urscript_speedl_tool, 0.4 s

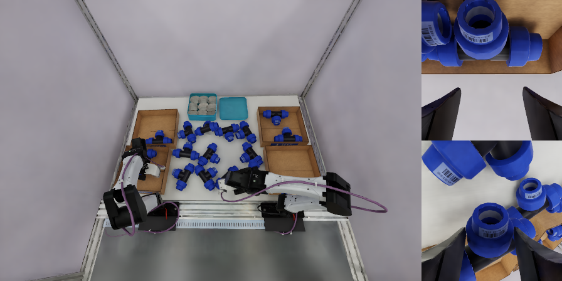R 132 890 298, -12 88 47, -21 -48 85, 55. L -462 883 347, -50 87 5, -8 1 -100, 68. Camera 981, -4 87 49, 100 5 0

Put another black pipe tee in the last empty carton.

speedl(in_tool([-0.086, 0.027, -0.025, 0.04, -0.29, 0.62]), a=5) # right
rq_move(213) # right
speedl(in_tool([0.055, -0.012, -0.061, 0.16, 0.23, 0.08]), a=5) # left
rq_move(31) # left
